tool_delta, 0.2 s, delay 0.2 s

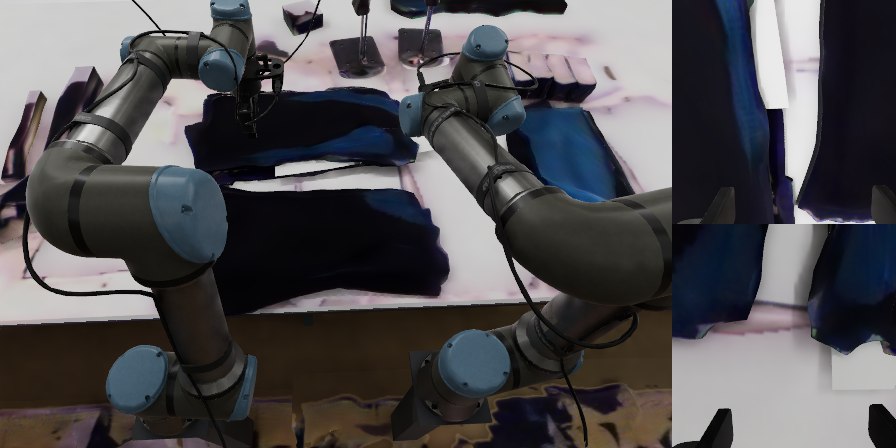R 265 763 758, -5 97 23, -20 -24 95, 87. L -211 752 777, -1 100 0, 5 0 -100, 87. Camera 996, 0 84 54, 100 0 0

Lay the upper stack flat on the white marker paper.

R500500500500500500501 L496503499500500500501
